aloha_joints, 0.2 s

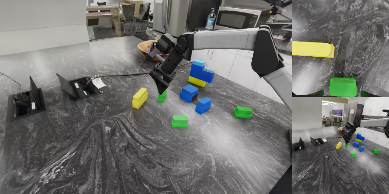R joints -2 140 129 -52 -5 -9, 547 -6 63, 45 8 -89, 15 -99 -1, 74. Camera 288 568 460, 43 -69 -58, -84 -54 2
[-0.027, 2.447, 2.260, -0.911, -0.091, -0.155, 1.00]

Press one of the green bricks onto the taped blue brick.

[-0.029, 2.435, 2.202, -0.848, -0.090, -0.156, 1.00]
